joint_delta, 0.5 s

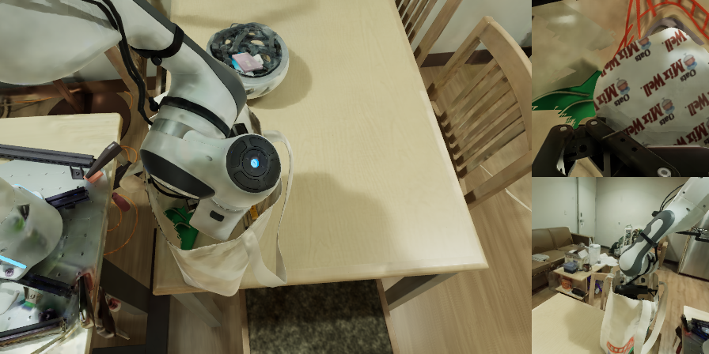R joints -9 12 6 -143 25 137 50, 396 37 149, -23 31 -92, 94 33 -12, 82. Camera 479 -295 852, 2 47 -88, 100 -6 -1

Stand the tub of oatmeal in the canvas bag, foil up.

R510601524513508621416460
